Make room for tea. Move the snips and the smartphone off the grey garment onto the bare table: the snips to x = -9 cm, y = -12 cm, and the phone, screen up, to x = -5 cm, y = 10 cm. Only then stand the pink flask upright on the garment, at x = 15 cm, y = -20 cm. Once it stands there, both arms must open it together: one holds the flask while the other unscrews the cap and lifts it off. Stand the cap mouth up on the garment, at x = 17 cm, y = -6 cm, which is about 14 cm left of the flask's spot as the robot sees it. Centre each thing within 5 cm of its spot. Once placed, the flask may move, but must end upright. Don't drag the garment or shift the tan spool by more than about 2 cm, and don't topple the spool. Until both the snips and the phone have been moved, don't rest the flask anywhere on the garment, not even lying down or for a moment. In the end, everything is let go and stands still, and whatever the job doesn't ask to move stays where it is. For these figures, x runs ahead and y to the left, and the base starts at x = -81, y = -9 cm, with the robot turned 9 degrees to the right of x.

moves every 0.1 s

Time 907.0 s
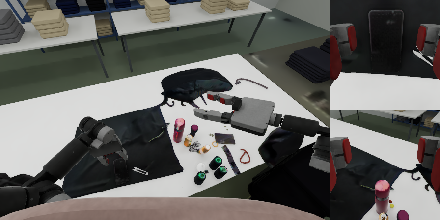C552 R544628357426535557561500579106e658581251 L425722324500600501596500526099e412613264 E500552

R500518500e500518500 L500518500e500518500
R500512500e500512500 L500512500e500511501
R500506500e500506500 L500506499e500505500
R500503500e500503500 L500503499e500503500
R500503500e501503500 L500503500e501504501
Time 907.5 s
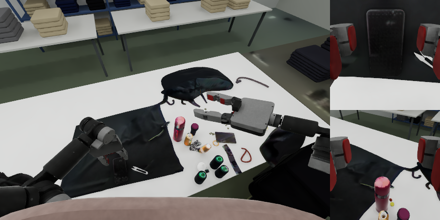C552 R543628355426535558561499579106e657581249 L424722322500600501597500526099e410613263 E500552

R500503500e501504500 L500502500e501505501
R500503500e501504500 L500502500e501506500
R500503500e501504500 L500504500e500505501
R500503500e501503500 L500503500e500503501
R500503500e501503500 L500502500e500504501
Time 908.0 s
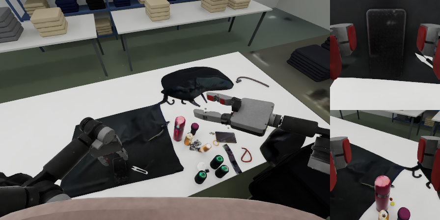C552 R544628358426535557561500579106e657580252 L424722325500600501597500526099e411613266 E500552

R500503500e501503500 L500502500e501505501
R500503500e501503501 L500503500e501507500
R500503500e501503500 L501504500e500505501
R500502500e501503500 L500503500e500504501
R500502500e501503500 L500503500e501505500
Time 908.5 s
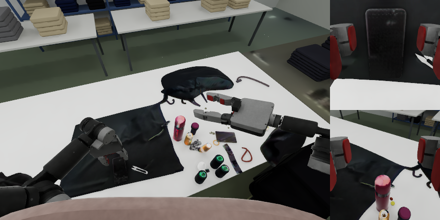C552 R544628358426535557561500579106e657580252 L424722325500600501597500526099e411613266 E500552

R500502500e501504500 L500502500e501506501
R501504500e501503500 L500503500e500504501
Re500502500 Le500502501
Re500501500 Le500502501
Re501501501 Le500502501
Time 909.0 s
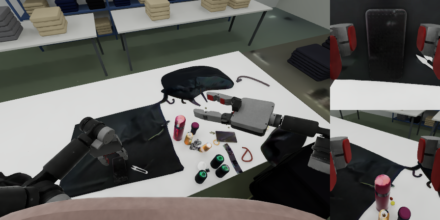C552 R548627359425535557560500580106e663580254 L429721326500600501596500527099e416612266 E500552

Re501501501 Le501502501
Re501501501 Le501502501
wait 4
L501504497500499500494
L503508493500499500494
L503514488
L505518485
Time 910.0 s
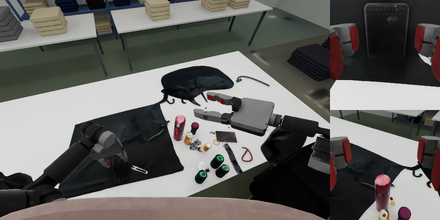C552 R548627359425535557561500580106e663580254 L430724323500600501596500528092e417613264 E500552

L505518484
L505517485
L503514491e494503498
L501512496e492501503
L498508498
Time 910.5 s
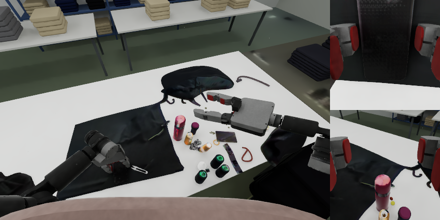C552 R548627359425535557561500580106e663580254 L432732317500600501596500528092e415615260 E500552

L499505499
L500504500
L500503500
hold
hold
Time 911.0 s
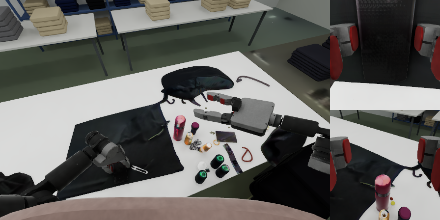C552 R548627359425535557561500580106e663580254 L433733317500600501596500528092e415615261 E500552

hold
hold
L500499500500499500460
L500499500500499500460
L500500498499499500476
L500498499500500500488
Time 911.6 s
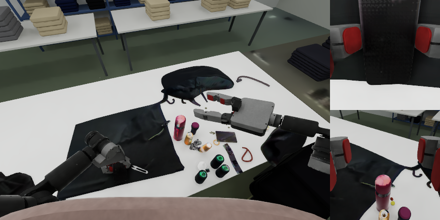C552 R548627359425535557561500580106e663580254 L432733317500600500596500528063e415615260 E500552

L500499501500500500487
L500500500500500500487
L500499499500500500487
L500497500
L498492496
